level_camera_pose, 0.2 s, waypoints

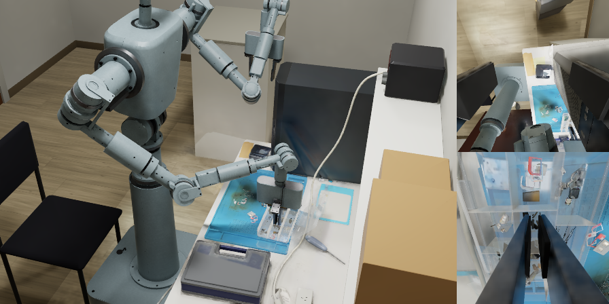R 175 1290 1445, 0 100 0, -94 0 33, 7. L 139 1002 2033, -3 100 -1, 93 3 -37, 88. Camera 1315, 0 56 83, 100 0 0
R544822611500600500406500533007 L535751758497600499593503463088

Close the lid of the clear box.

R544820611500600500406500534006
